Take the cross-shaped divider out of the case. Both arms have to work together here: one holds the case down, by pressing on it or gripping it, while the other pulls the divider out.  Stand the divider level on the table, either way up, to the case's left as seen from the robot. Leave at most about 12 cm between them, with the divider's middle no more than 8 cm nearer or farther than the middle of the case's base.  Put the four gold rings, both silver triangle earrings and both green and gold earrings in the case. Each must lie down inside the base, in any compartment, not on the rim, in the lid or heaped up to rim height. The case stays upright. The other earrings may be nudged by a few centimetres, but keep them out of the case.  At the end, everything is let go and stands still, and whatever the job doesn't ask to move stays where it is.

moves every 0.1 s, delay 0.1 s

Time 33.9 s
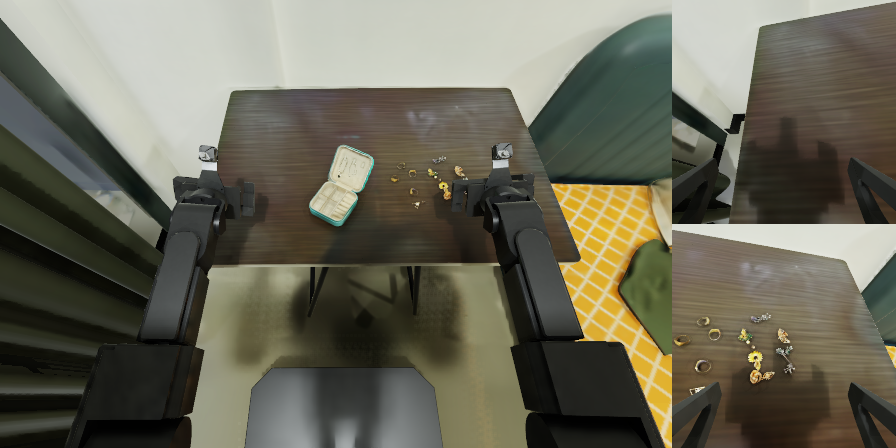C560 R575625348511552585598481498099e580602231 L437626346490554584599515502099e432603228

B521501501
B521501500
B521502500
B521502501
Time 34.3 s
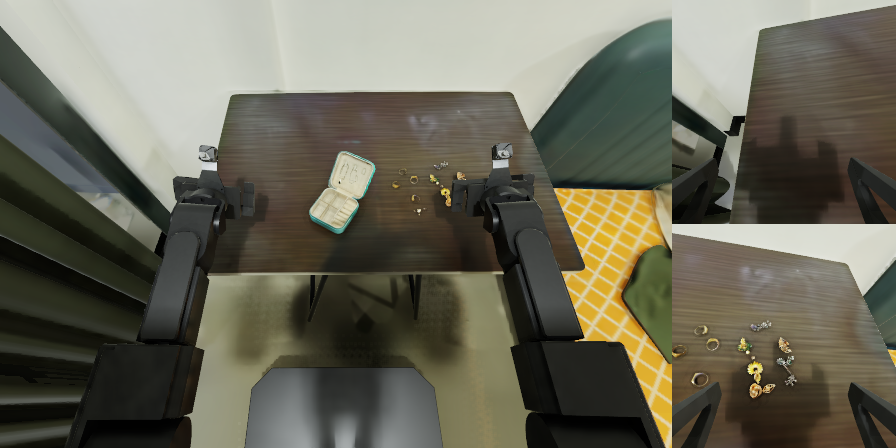C560 R578630351513552584598481496099e581607233 L441630351492554584599515500099e433607234

B521502501
B521501501
B521501500
B521501500
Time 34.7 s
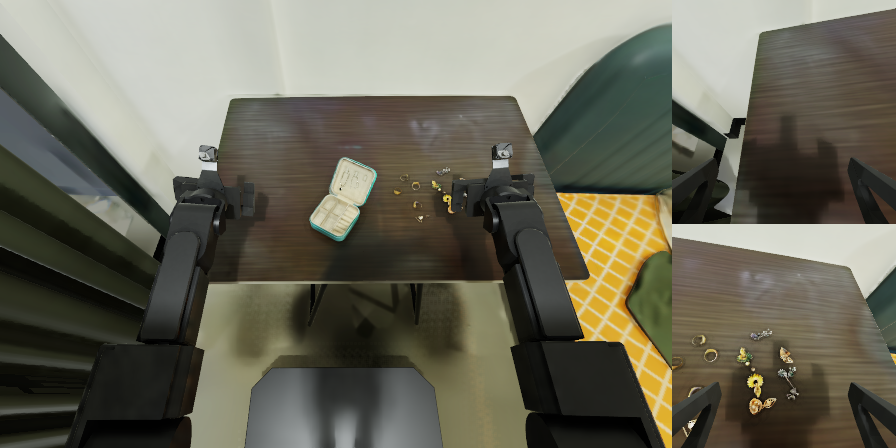C560 R576627353512552585598481497099e580604235 L438627352491554584599515500099e431604235

B521501501
B521501501
B521501501
B521501500
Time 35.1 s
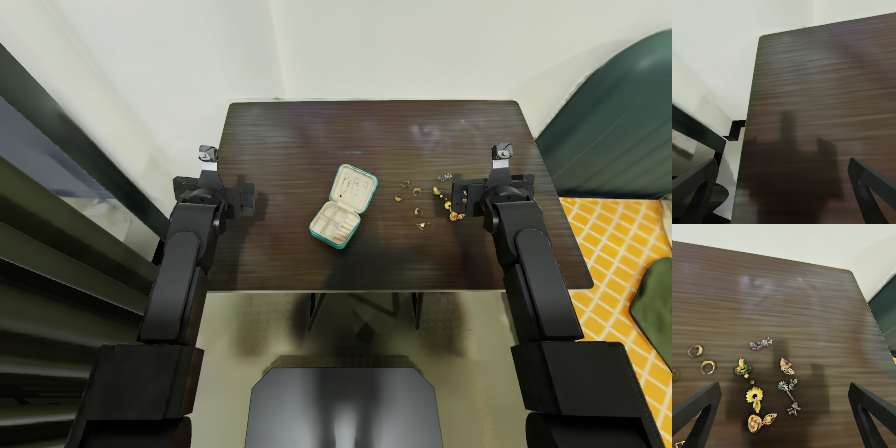C560 R576629354513552584598481497099e580606236 L438630353491554584599515500099e431607236

B521501500
B521502501
B521502501
B521502500
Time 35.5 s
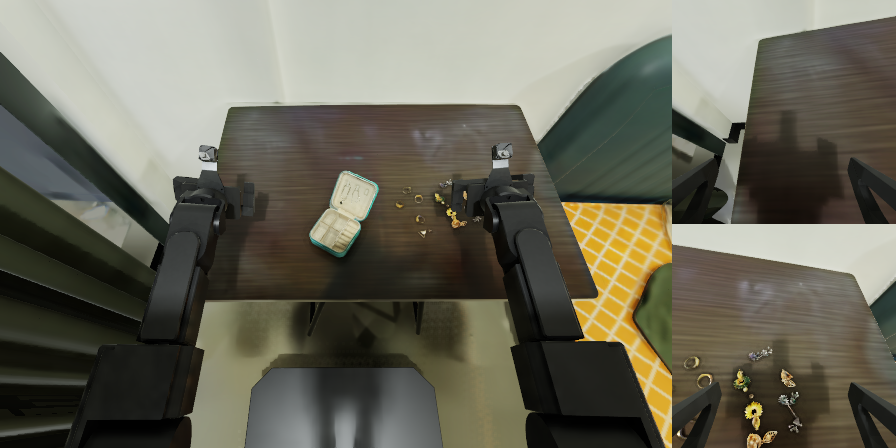C560 R578626354512552585598481497099e582603236 L440627353491554584599515501099e433604235

B520501500
B520501501
B520501501
B521501501
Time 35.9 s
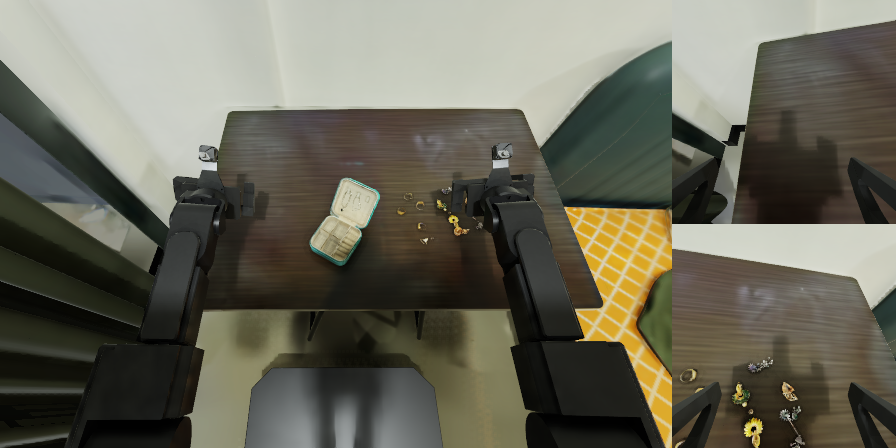C560 R574629350512552585598481498099e578606232 L436630348491554584599515501099e430607230

B521501500
B521501500
B521501500
B521501501
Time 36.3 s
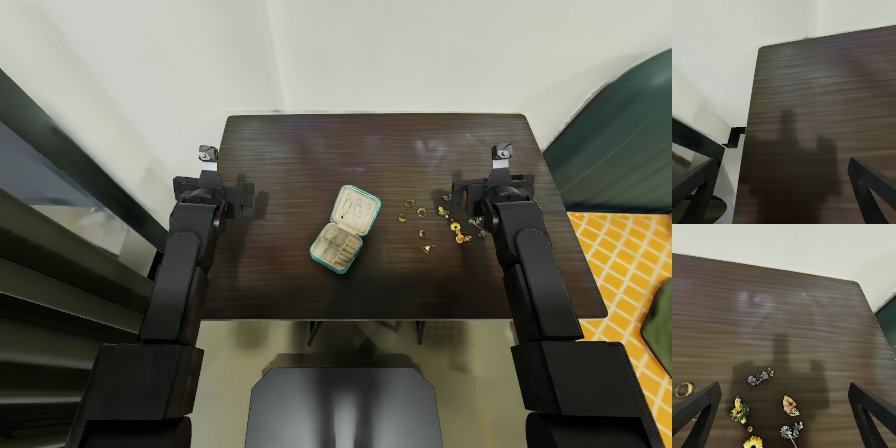C560 R578629352512552585598481498099e583606234 L440630350491554584599515501099e434607232

B521502501
B521502501
B521502500
B521501500
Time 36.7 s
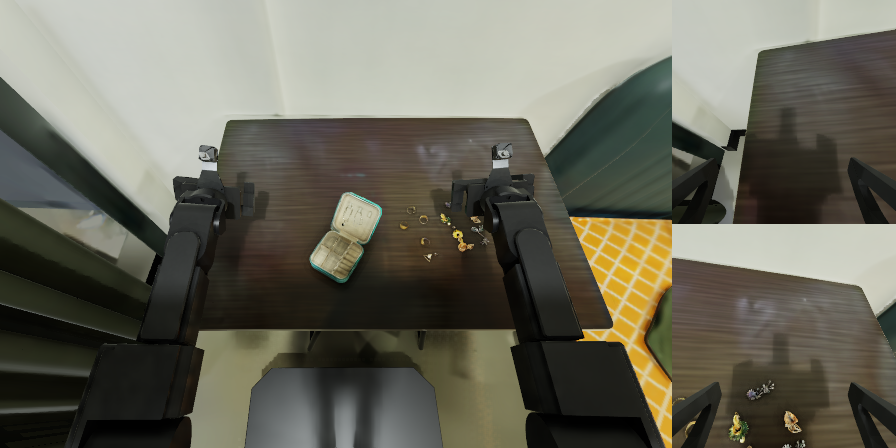C561 R580628350512552585598481497099e584605231 L442629348491554584599515501099e435606230

B516501501
B511501500
B506501500
hold
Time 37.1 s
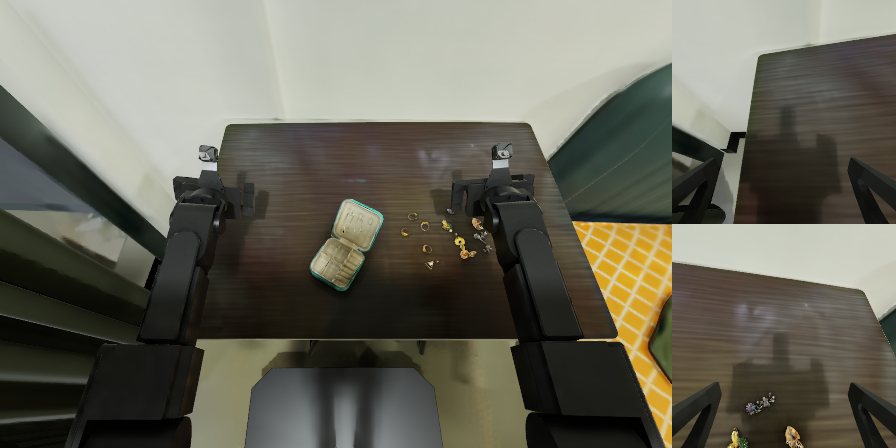C560 R581627353512552585598481497099e585604235 L443628351491554584599515501099e437605234

hold
hold
R494498495493499503495 L505498496492500499495
R488496491486498507495 L510497493484501498495
R483486493487498509490 L514488496485501498490
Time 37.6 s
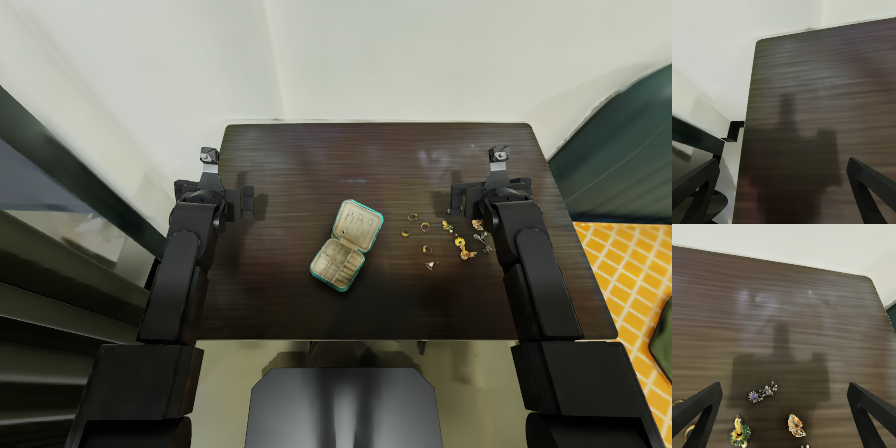C560 R579631349509564576599485501094e585604236 L444631347491566574599514499095e437605235

R484480496487499509493 L516482501486501498493
R484480497487498510490 L518484500486502497491
R484482497488498509494 L520486498485502496494
R486484495487499508490 L519488497484502497490
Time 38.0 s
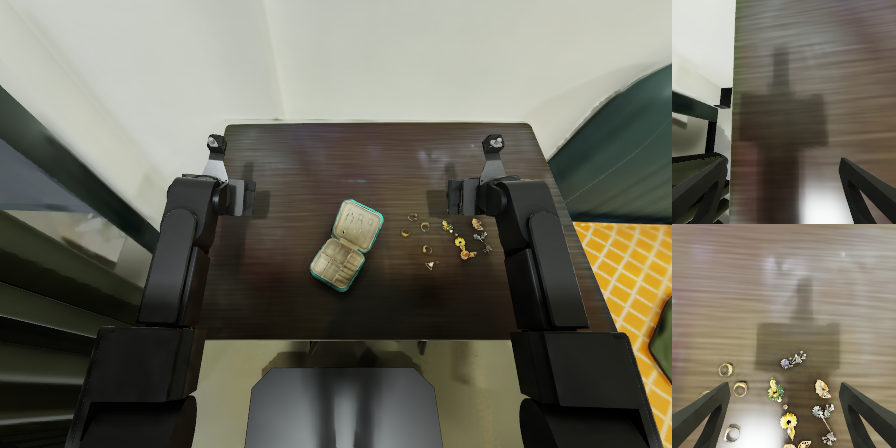C560 R572628344499581558600498505081e584604240 L448629344493584554599511496082e438604242

R483485495486499510493 L520488499485502497494
R483485496486499510490 L520489498485501496491
R485485496486499509494 L519492497484501496494
R485488495486498509490 L519495496483502497490
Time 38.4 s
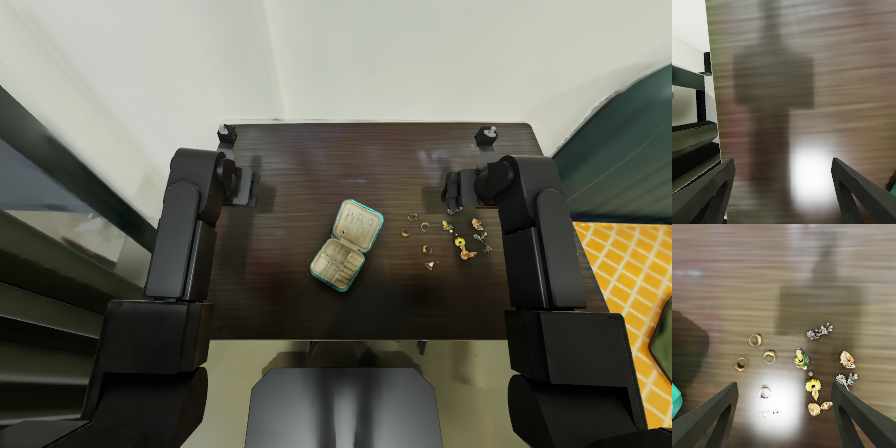C560 R565625339487592536599512506069e586601247 L453626341497595532600506493070e434599253

R484490495486498510493e562468530 L518495497483502497494
R486493494485498508490 L498498487484507509490e408424563
R505500488482494497494 L499501481487507509493e447440546
R496497492485497504490e543460532 L519500480498511504486
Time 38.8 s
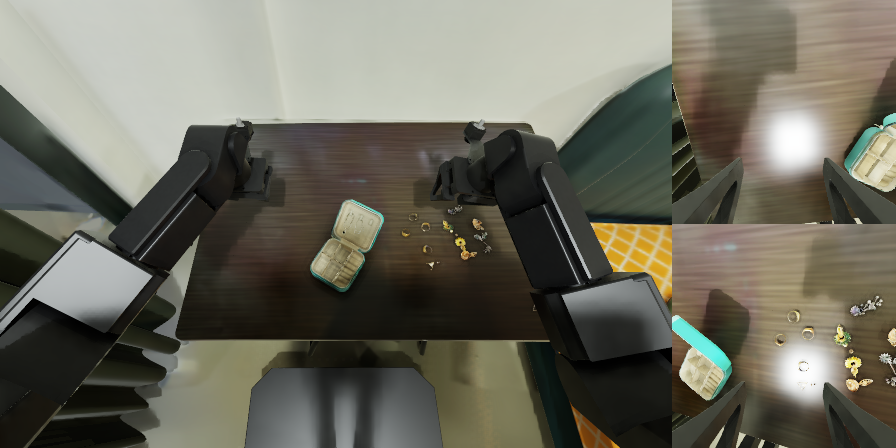C560 R559621336471594515596529501056e599592257 L459625337501599512600500491057e415584268

R489499494488496503494e523470527 L538497480506513498490
R493501493488497503500 L539499476507512496495
R501501497493499500500 L527503479503508497500e498496502
R498501496500505501494 L527503480503508498490e498493505
